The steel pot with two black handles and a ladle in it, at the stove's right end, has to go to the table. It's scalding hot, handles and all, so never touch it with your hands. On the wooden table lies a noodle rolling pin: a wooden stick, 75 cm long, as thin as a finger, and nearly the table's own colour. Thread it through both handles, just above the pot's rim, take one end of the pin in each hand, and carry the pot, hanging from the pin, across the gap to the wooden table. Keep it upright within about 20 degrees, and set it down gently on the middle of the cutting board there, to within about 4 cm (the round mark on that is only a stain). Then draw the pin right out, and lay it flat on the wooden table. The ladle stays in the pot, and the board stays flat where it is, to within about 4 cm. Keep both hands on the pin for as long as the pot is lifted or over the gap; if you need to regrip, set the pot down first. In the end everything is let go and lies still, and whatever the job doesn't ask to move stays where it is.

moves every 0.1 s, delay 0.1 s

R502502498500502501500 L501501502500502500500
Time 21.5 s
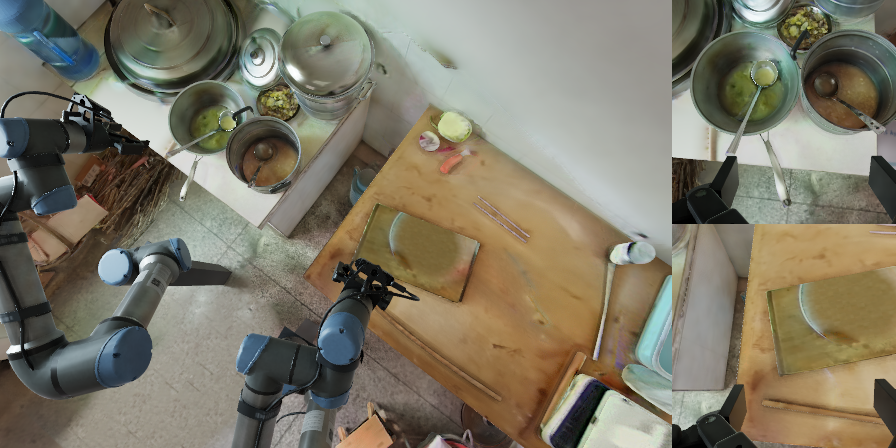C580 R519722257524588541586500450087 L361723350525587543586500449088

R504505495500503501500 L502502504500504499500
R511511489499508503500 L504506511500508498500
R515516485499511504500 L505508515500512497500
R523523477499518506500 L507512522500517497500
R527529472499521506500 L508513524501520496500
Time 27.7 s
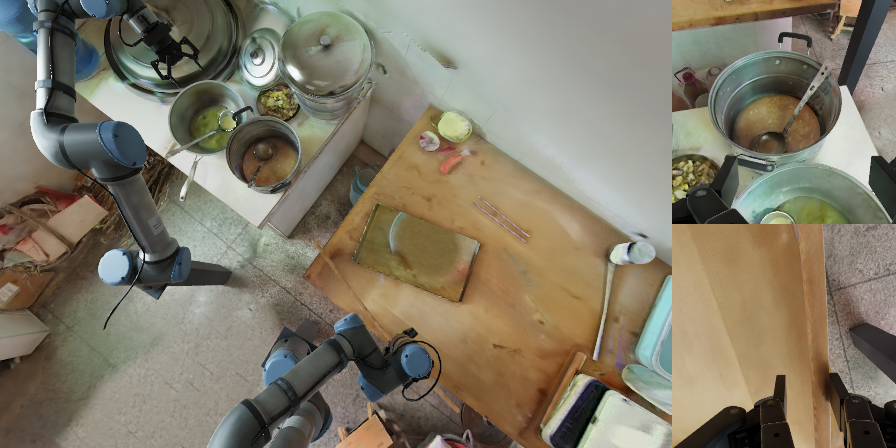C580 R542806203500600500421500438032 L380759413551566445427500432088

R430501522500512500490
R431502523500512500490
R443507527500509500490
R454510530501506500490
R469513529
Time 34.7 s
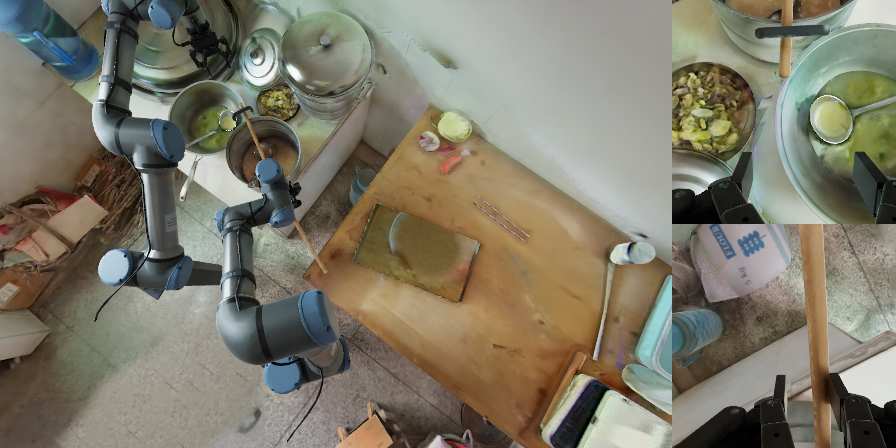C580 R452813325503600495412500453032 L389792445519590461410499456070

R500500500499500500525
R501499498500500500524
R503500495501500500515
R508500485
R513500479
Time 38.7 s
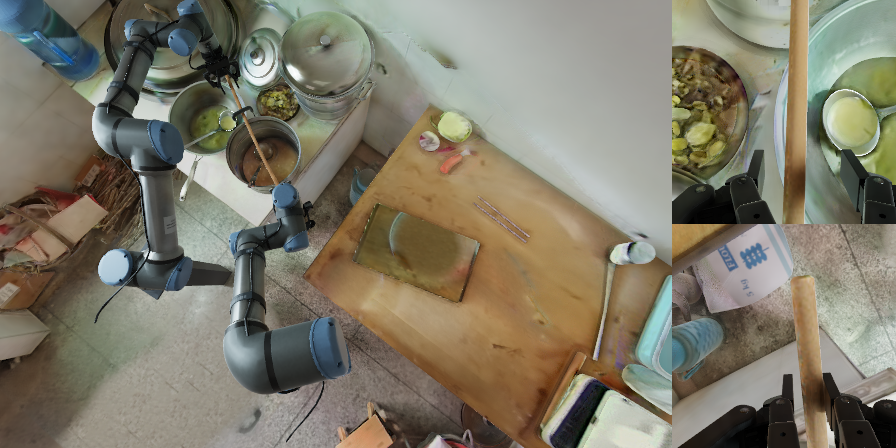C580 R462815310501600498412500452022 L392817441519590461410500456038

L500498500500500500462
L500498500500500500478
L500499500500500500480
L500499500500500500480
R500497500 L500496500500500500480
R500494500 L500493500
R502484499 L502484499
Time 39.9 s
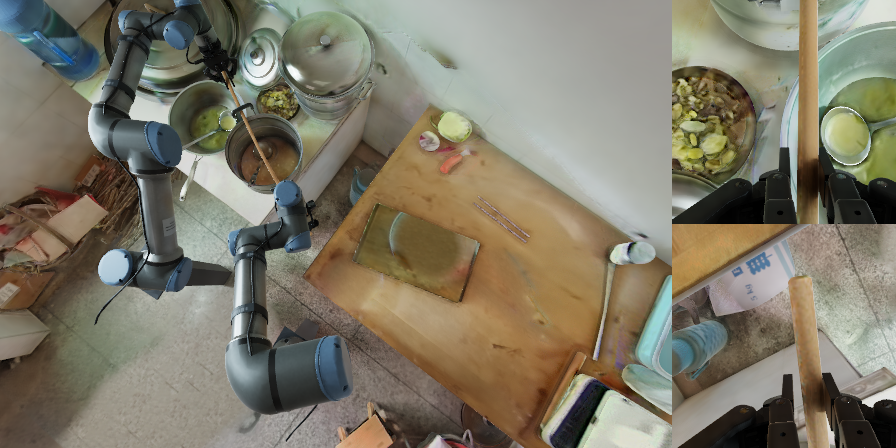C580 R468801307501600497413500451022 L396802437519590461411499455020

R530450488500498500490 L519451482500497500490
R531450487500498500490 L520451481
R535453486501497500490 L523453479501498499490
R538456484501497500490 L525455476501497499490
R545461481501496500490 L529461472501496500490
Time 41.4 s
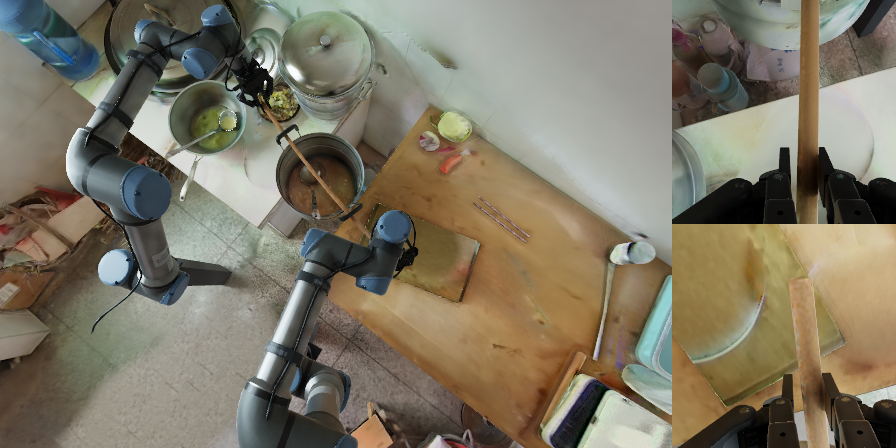C580 R538769277501600497424499435022 L443770391527590466422500437019

R565499474501494500490 L543499456500495500490
R565500474500495500490 L543499456501495500490
R564500474500495500490 L544499456501495499490
R564499474500495500490 L544499456501495500490
R564499474500495500490 L544499455500495500490
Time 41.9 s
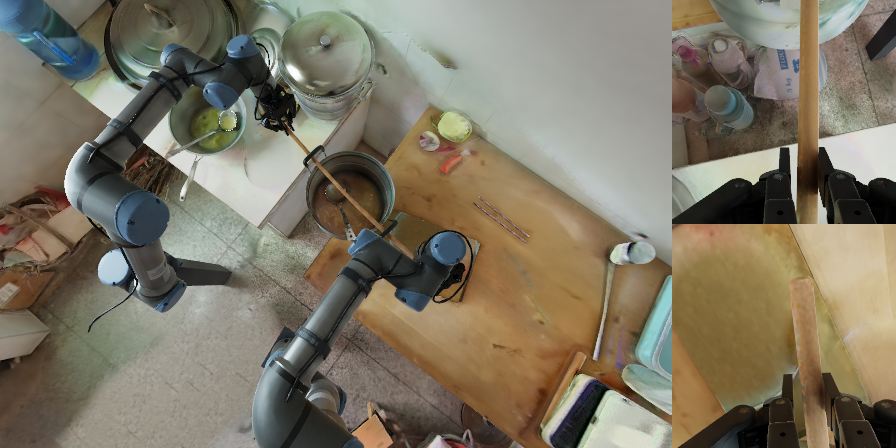C580 R568769265501600498430499428022 L463771371529590469427500432019

R564499474500495499490 L544498455500494500490
R563500474501495499490 L544499455500494499490
R563500474501495499490 L545499455500495499490
R564500475501495500490 L545499454500495500490
R563499475500495500490 L545499455500495500490
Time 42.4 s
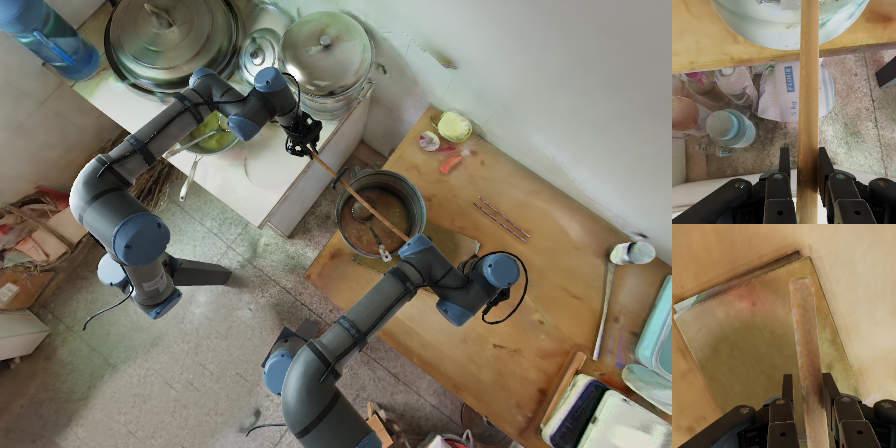C580 R597770254502600498436500423022 L483771350531590471433499426019

R563499475500494500490 L546499455500494500490
R562500475500495500490 L545499456500495499490
R562500475500495500490 L546499455500495499490
R555500478500496500490 L541500460501496500490
R550499480500495500490 L538500464501496500490
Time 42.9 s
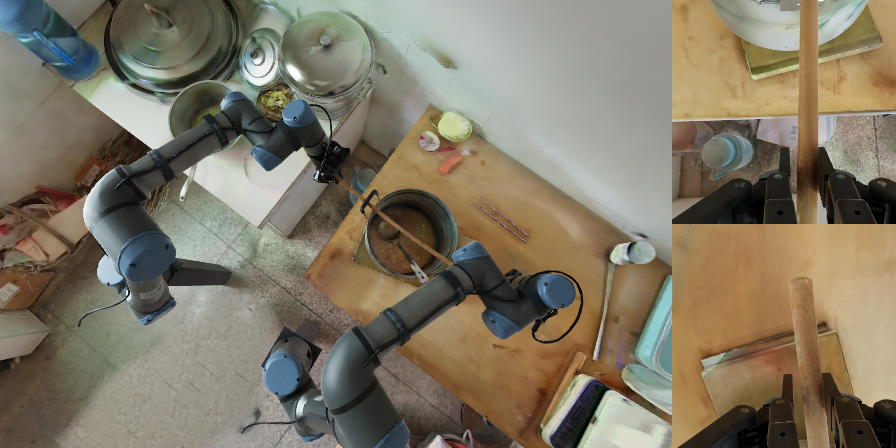C580 R625770243501600498443499418022 L504771329534590474440499420019

R538503485500496500490 L529503473500496500490
R531506487 L524505477500497499490
R516511493 L513510489
R508513496 L506513495
R501513500 L501515500
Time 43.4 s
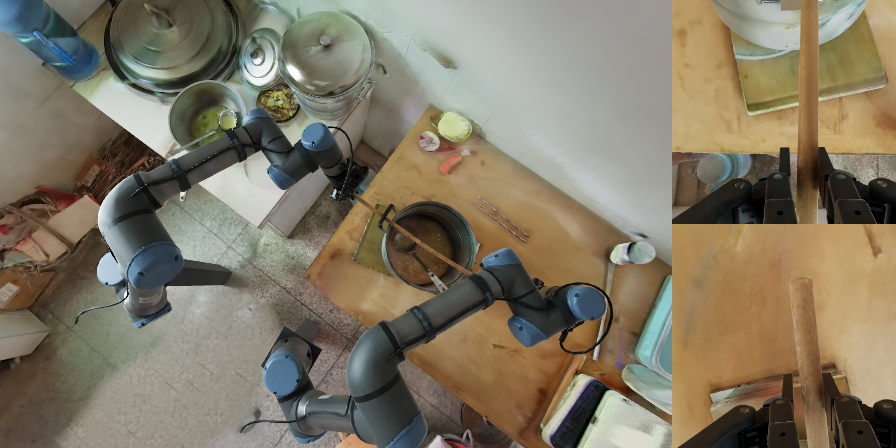C580 R637773238501600498446499416022 L513774320535590476443500418019

R501513500 L500514500
R501510500 L501510500
R501508499 L500509500
R500504499 L500505500
R500502499 L500503500
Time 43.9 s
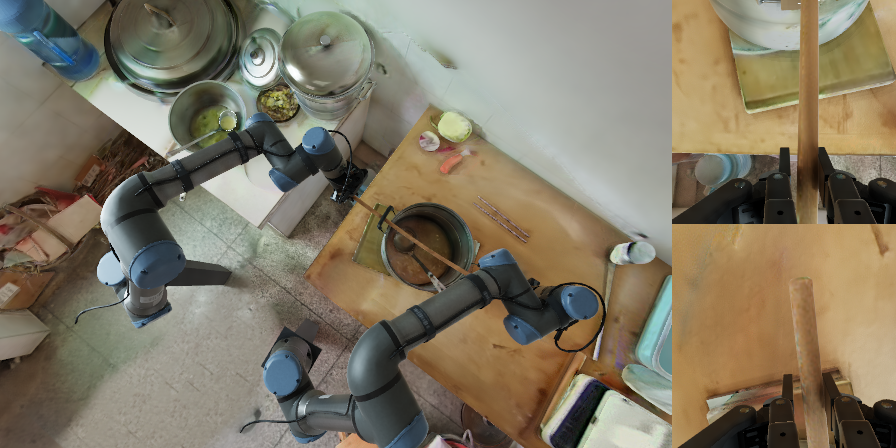C580 R637778238501600498446499416022 L513779320535590476443500418019

hold
hold
hold
R500499499500500500529
R500499499500500500529
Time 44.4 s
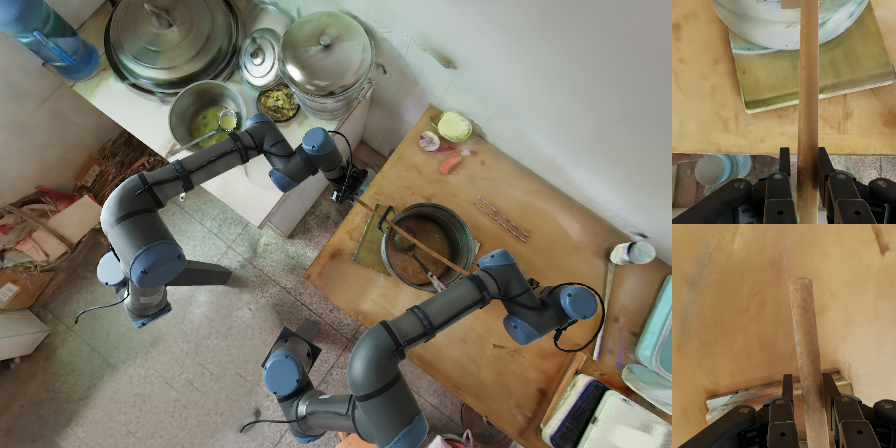C580 R637778238501600498446499416022 L513779320535590476443500418019

R501496499500500500529 L497500502
R502492499500499500518 L494500504
R504483498500499500505 L485500510
R506477497 L479499514
R506470493 L469499521
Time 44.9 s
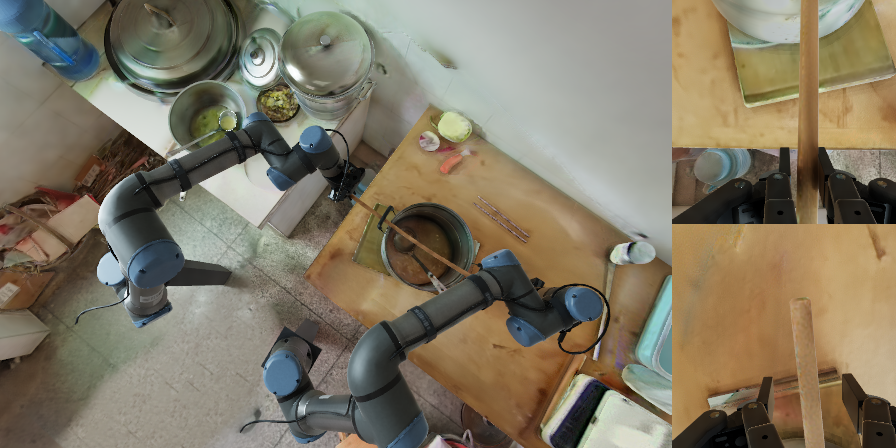C580 R638774237501600498446499416050 L510779323535590475443500418019

R505466491 L463498525
R498465482500500500507 L455498530
R492466475501500500507 L453498531
R481472465500500500515 L454499530
R476476462500500500508 L457499528
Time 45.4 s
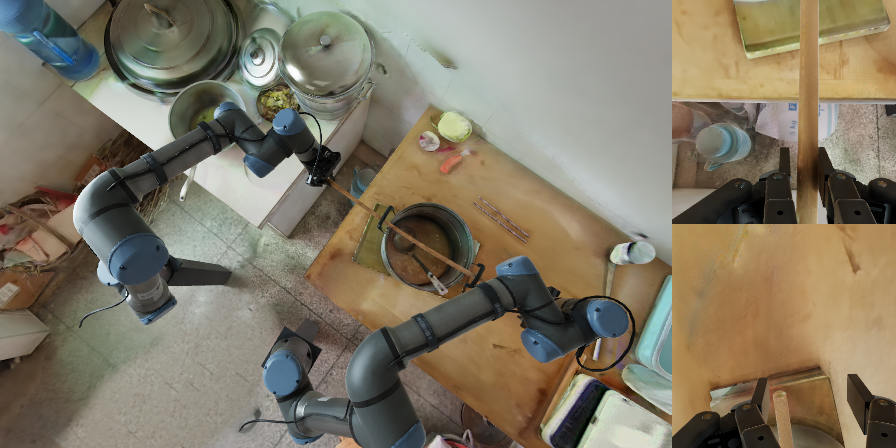C580 R638759230501600498446499416057 L492779335535590475443500418019

R471480459500500500517 L464498523
R472480459500500499508 L471498519
R473481461500500499517 L481499512
R474482462500500499507 L487499508
R479485468500500500513 L494499503500500500536
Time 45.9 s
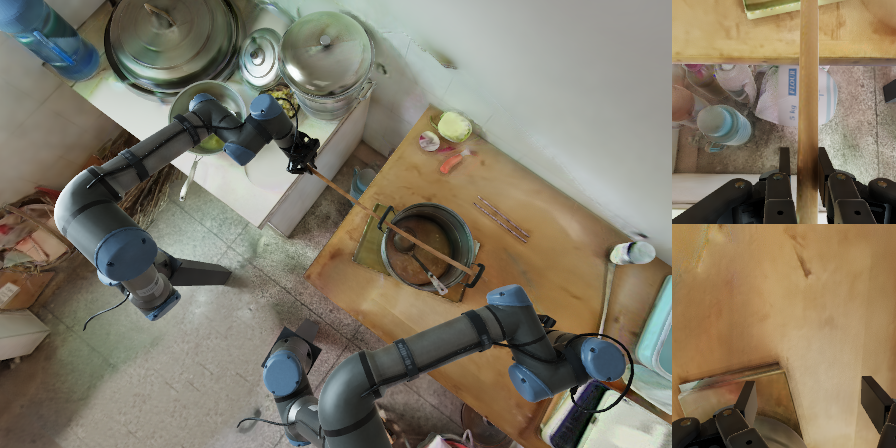C580 R624749210502600498446499416082 L477779344535590475443500418019

R482487474 L498499501500500500536
R488491484500500500506 L503499498500500500536
R491494488 L506499495500500500525
R496497495 L515500489500500500512
R498499498 L521500485
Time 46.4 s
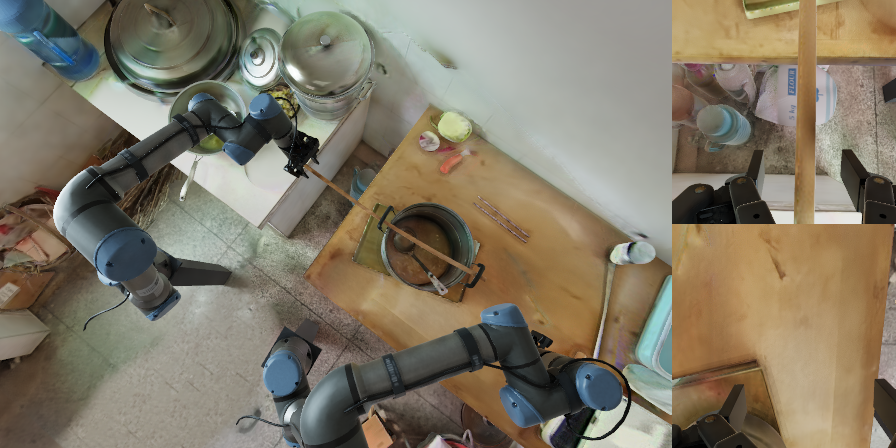C580 R619746201502600498446499416087 L479779343535590475443500418055

L532500478
L538500474500499500500
L548500467
L552500463
L556500460500499500500
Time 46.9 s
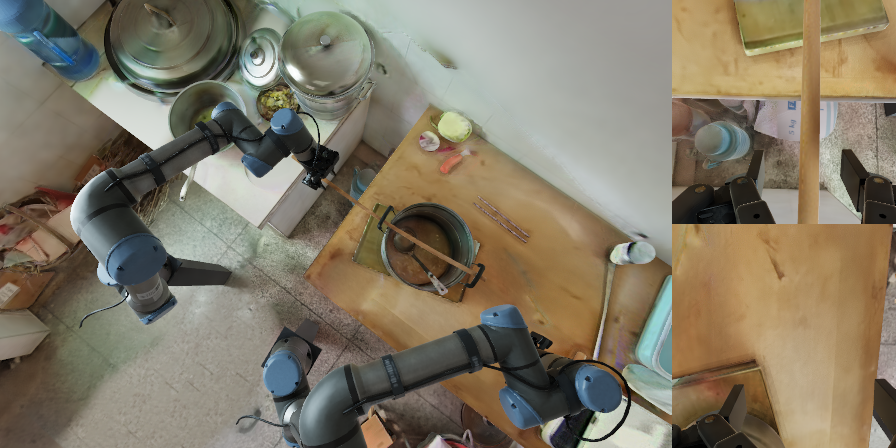C580 R619746201502600498446499416087 L498779330535590476443500418055

L555501461
L551501465
L546501468500499500500
L536500474500499500495
L529500478500499500495
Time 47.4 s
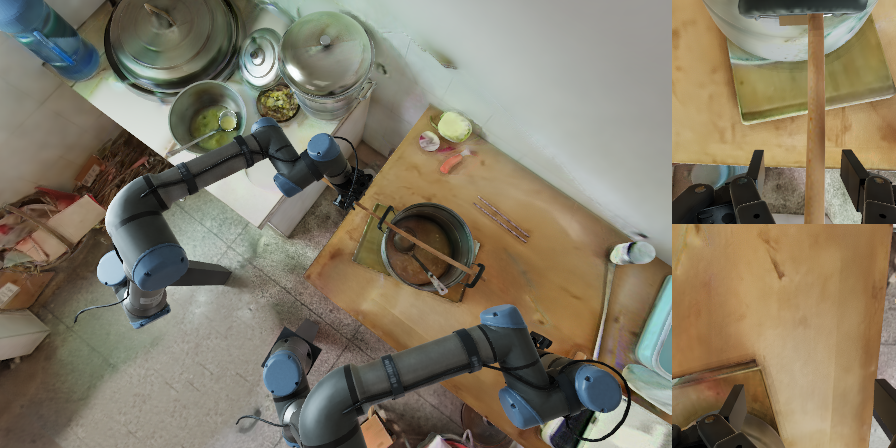C580 R619746202502600498446499416087 L520779314535590476445499417055

L519500487
L513501491
L505500496500500500460
L502500498500500500460
L500499500500500500460
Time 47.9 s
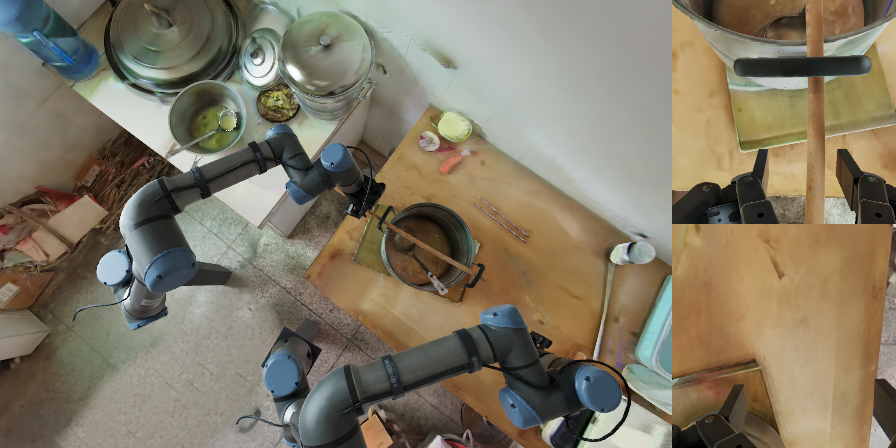C580 R619746202502600498446500416087 L526779310535590476445499416032

L500499500500500500468
L500500500500500500469
L500500500500500500469
L497499502
L493499505
L483498511501500501490
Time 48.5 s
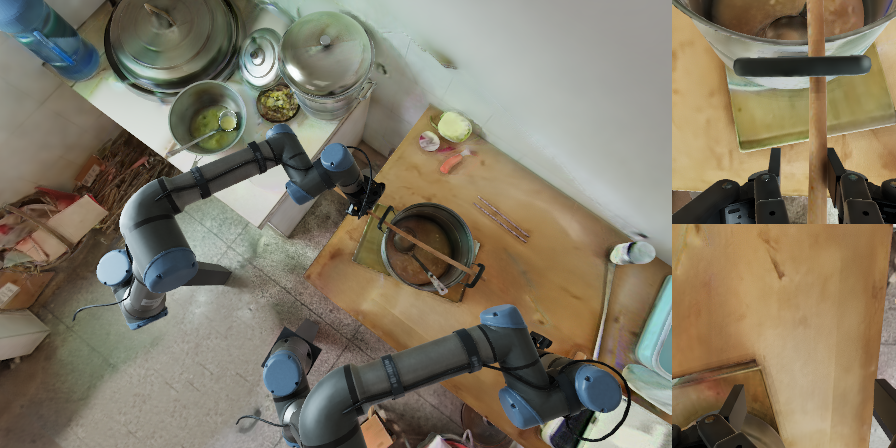C580 R619746202502600498446500416087 L525779311535591476445499416032

L476496516
L465496523
L458497528
L449498534
L444498538
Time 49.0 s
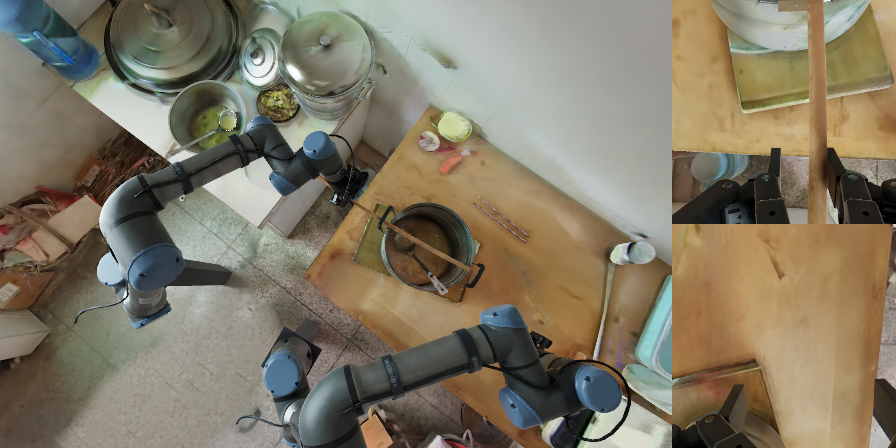C580 R619746202502600498446500416087 L509778321534591477445499416032

L440498540
L439498540
L439499540
L439499540
L440499540
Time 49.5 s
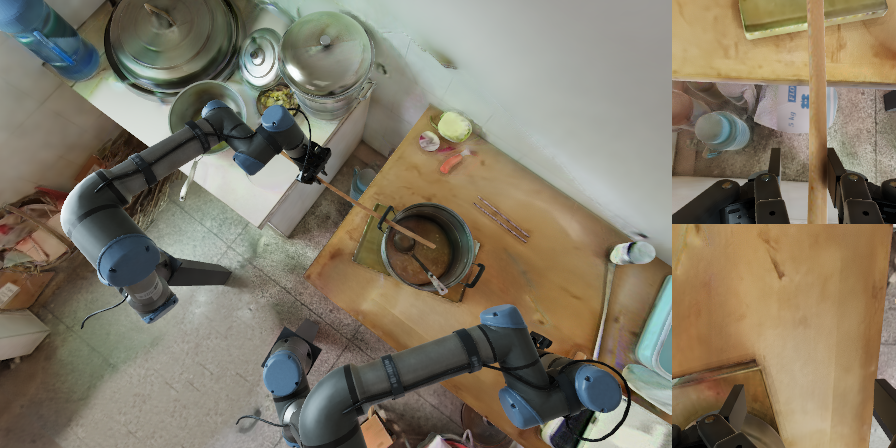C580 R619746202502600498446500416087 L481778340534591477445500416032

L439499540
L439499540
L439499540
L445499536
L450499533
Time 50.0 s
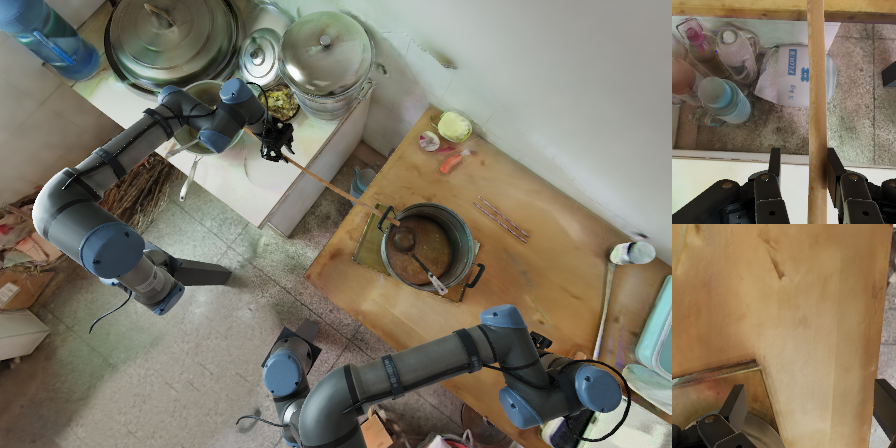C580 R619746202502600498446500416087 L453778359535591477445500416032

L460499526
L466500522
L478500513
L485500508
L494500503
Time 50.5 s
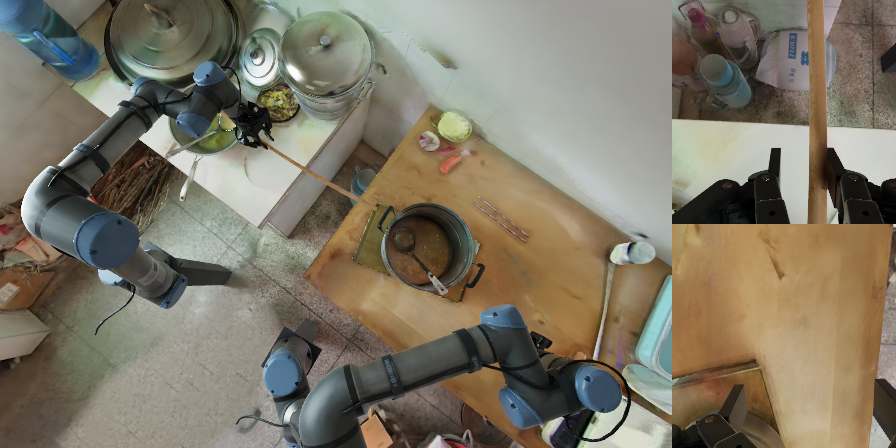C580 R619746202502600498446500416087 L439778367535591477445500416032

L497500501
hold
hold
L497500496
L495500492
L489501483
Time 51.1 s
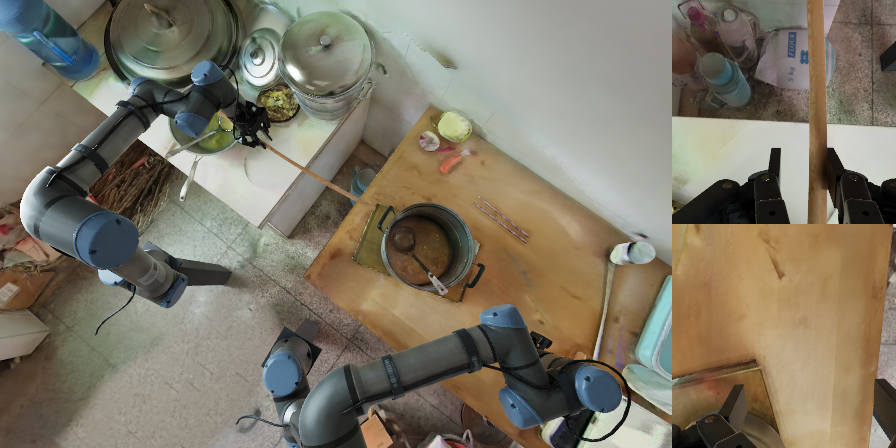C580 R619746202502600498446500416087 L438778366535591477445499416032

L485501476501501500490
L478502463
L474502456501502500490
L473504445
L476504440500502500490
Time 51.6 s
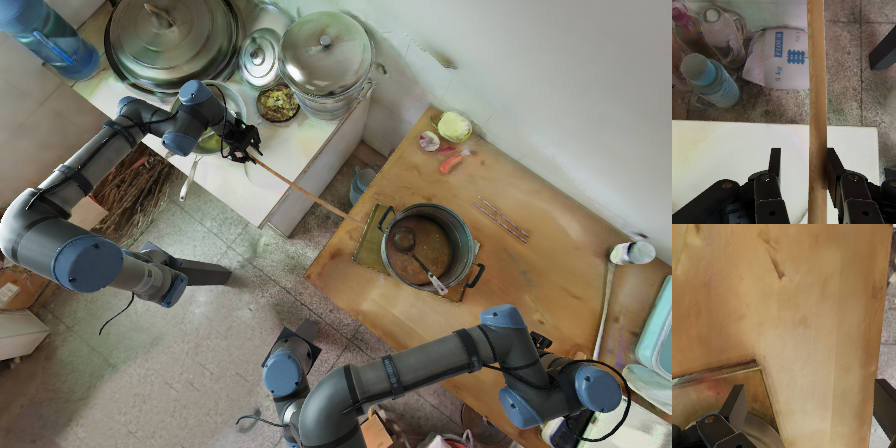C580 R619746202502600498446500416087 L430779352534591477444500417032

L486506434
L495507432500502500490
L511510432
L521511434500502500490
L535512439
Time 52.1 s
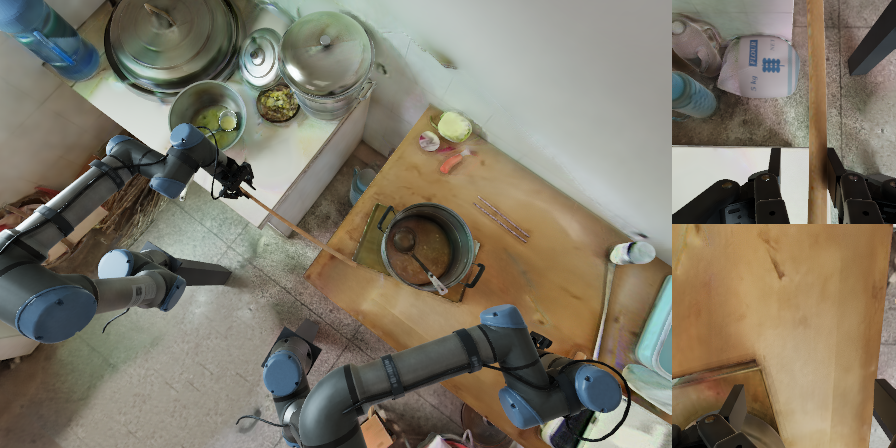C580 R619746202502600498446500416087 L428783318533591476442500419032

L542512443
L550513448
L553514451
L555514453
L556512453
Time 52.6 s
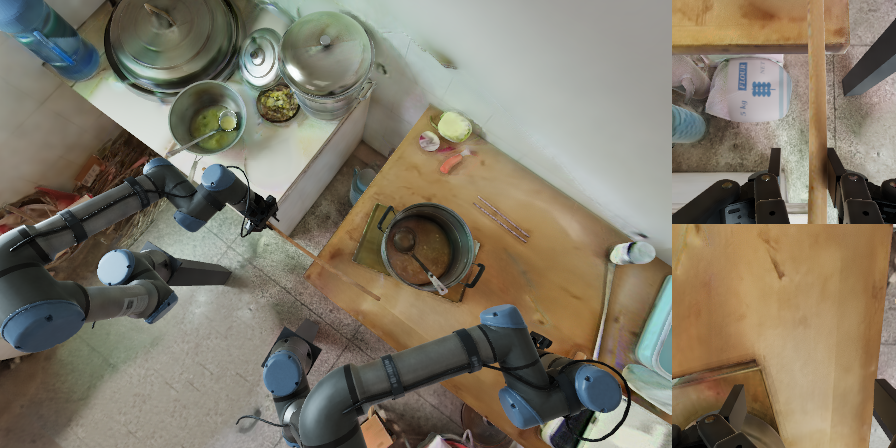C580 R619746202502600498446500416087 L450789294533591475441500419032

L555512453
L555513453
L555513453
L556513452
L556513453
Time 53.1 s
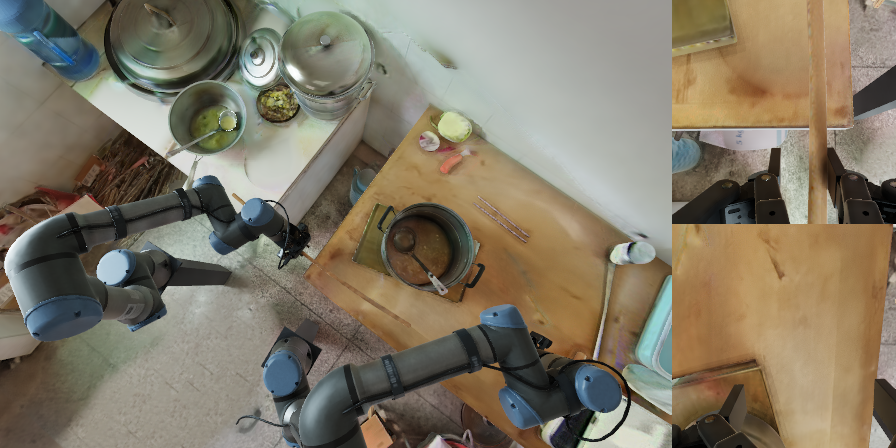C580 R619746202502600498446500416087 L476795273533591476441500419032

L555513453
L555513453
L555513452
L556514453
L556513452
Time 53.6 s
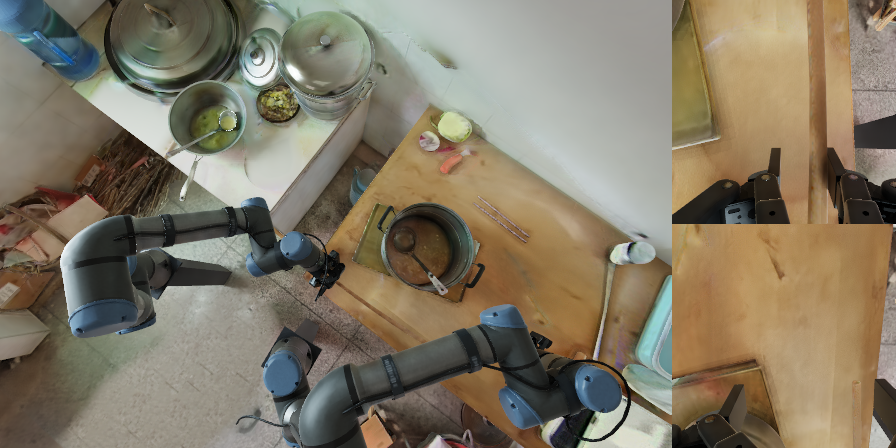C580 R619746202502600498446500416087 L499800253533591476441500419032

L555513453
L555513452
L554514453
L555514452
L551517455
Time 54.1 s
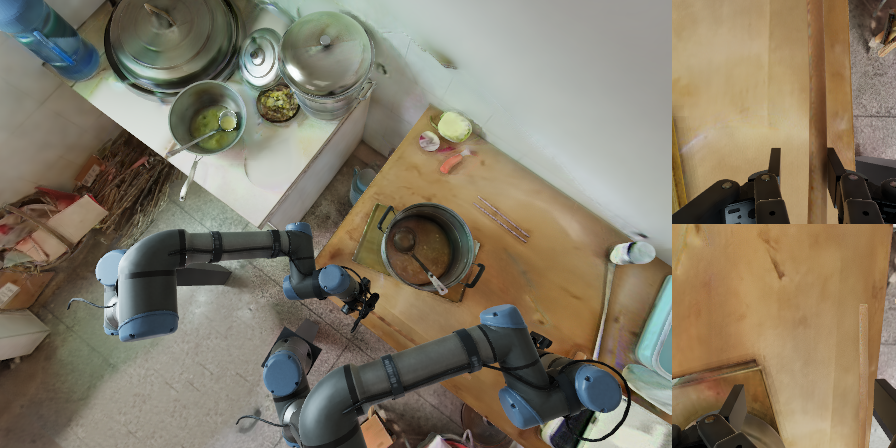C580 R619746202502600498446500416087 L527806229533591476441500419032

L548520458
L536527469
L527532477
L516533487
L513529490
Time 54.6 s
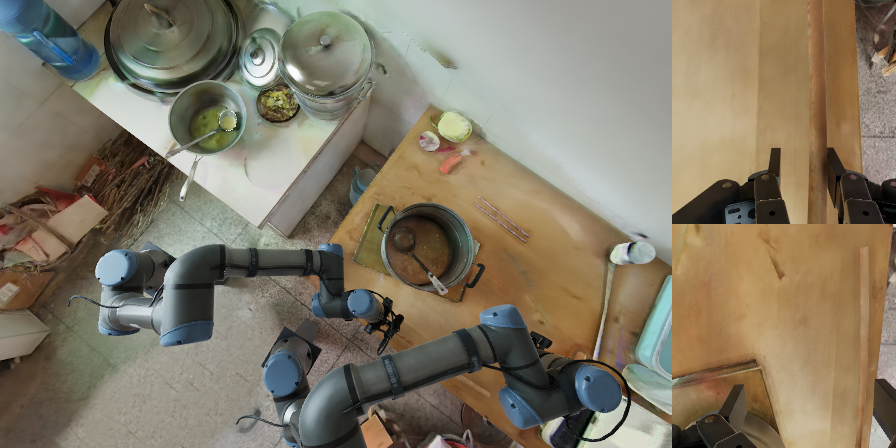C580 R619746202502600498446500416087 L543818216533591476441500419032

L507521495
L503515497
L501507499
L500504500
hold
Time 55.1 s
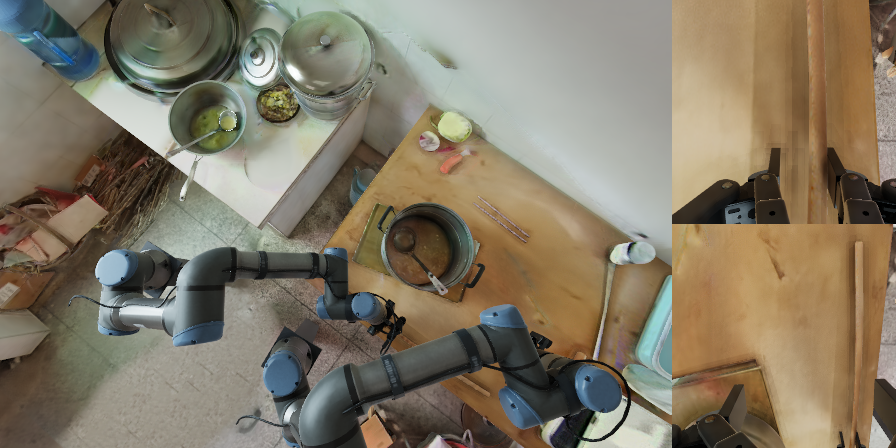C580 R619746202502600498446500416087 L545824215533591476441500419032

hold
hold
L500500500500500500521
L500500500500500500521
L499497501500500500521
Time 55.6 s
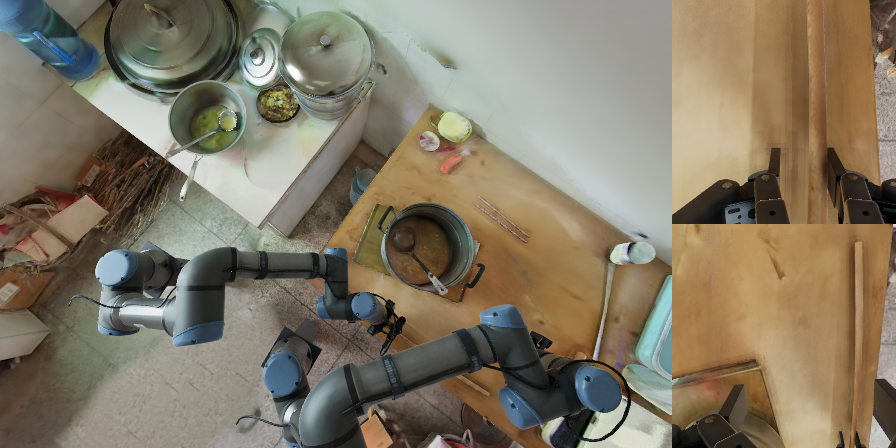C580 R619746202502600498446500416087 L545824215533591476441500419037

L497493501500500500515
L494483504
L491475507
L485465511
L480460513
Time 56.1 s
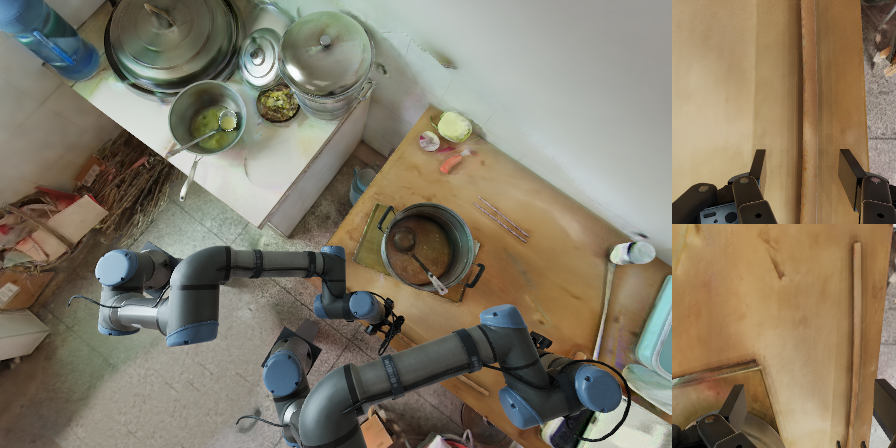C580 R619746202502600498446500416087 L543819216533591476441500419052

L472456516500500500508
L467456518500500500508
L465457518500500500513
L467459517500500500506
L473466514500500500509
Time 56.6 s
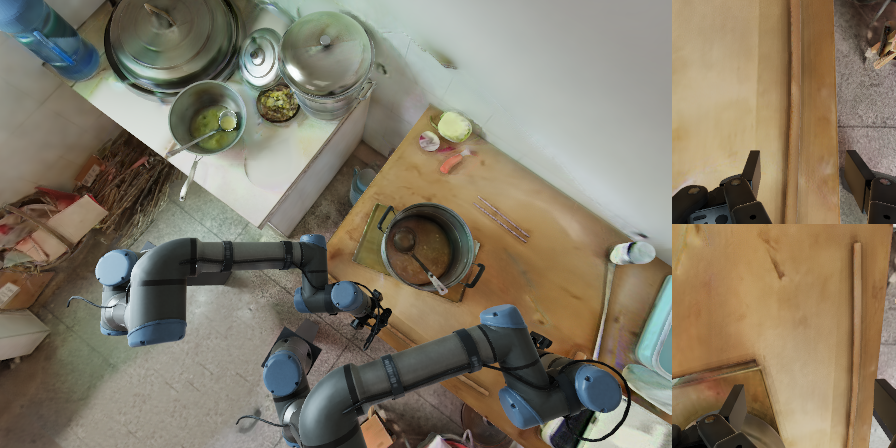C580 R619746202502600498446500416087 L529800224533591476441500419063

L478472512
L486482508
L490487506
L496494503
L498497501
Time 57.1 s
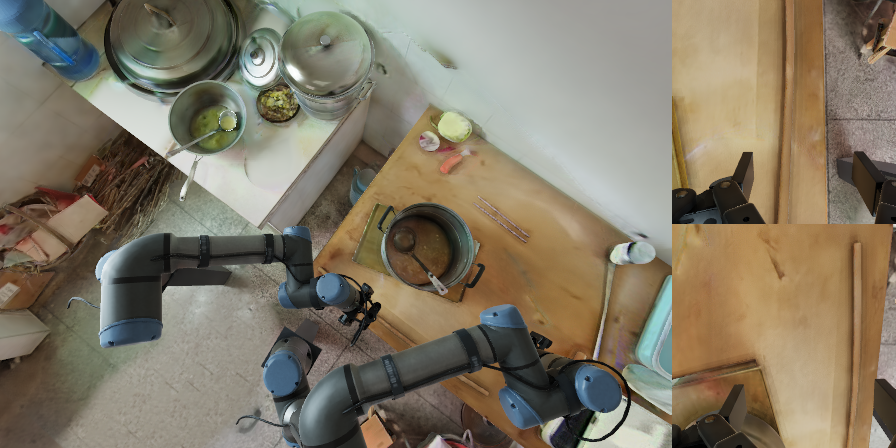C580 R619746202502600498446500416087 L521790228533591476441500419069

hold
hold
hold
hold
hold
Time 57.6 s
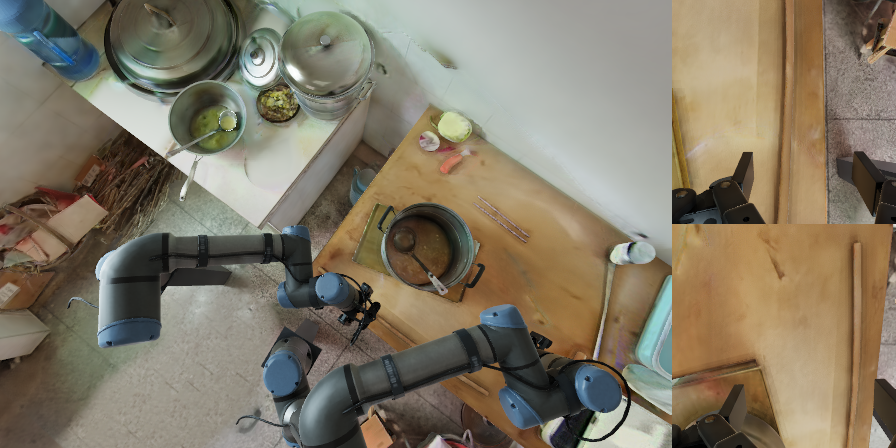C580 R619746202502600498446500416087 L521790228533591476441500419069

hold
hold
hold
hold
hold
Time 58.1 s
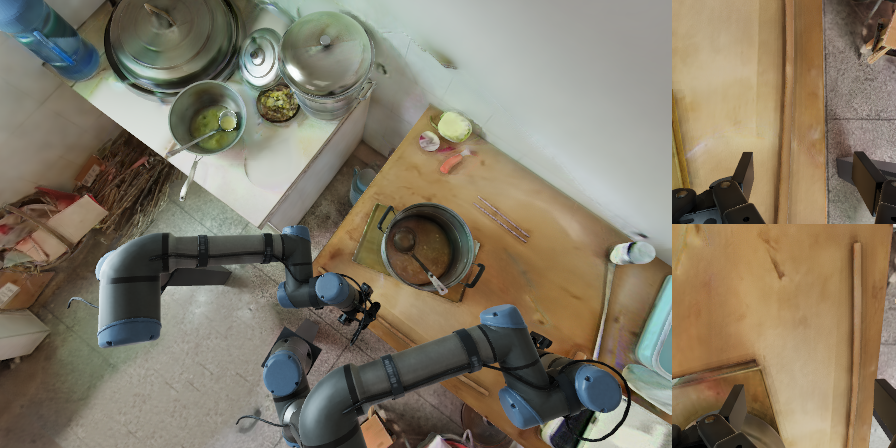C580 R619746202502600498446500416087 L521790228533591476441500419069

hold
hold
hold
hold
hold
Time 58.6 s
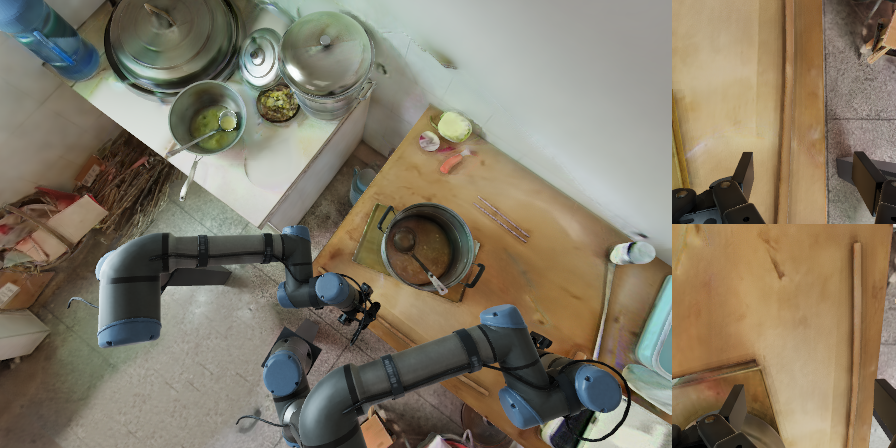C580 R619746202502600498446500416087 L521790228533591476441500419069

done
